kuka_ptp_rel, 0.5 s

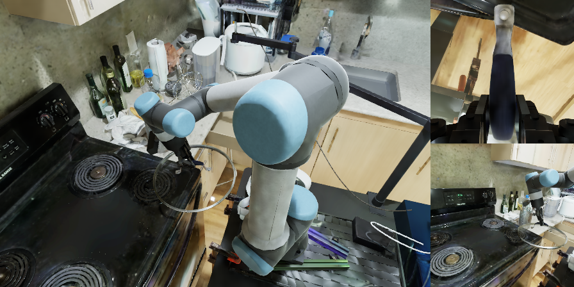R joints -209 -87 121 -108 -107 -46, 131 361 351, 12 -37 -92, 94 33 -1, 18. Camera -482 92 1109, 68 20 -71, 28 -96 0

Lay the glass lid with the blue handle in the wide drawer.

PTP_REL {A1 -10.45, A2 6.03, A3 -3.65, A4 -4.87, A5 -1.04, A6 -10.11}
GRIP(0.0)
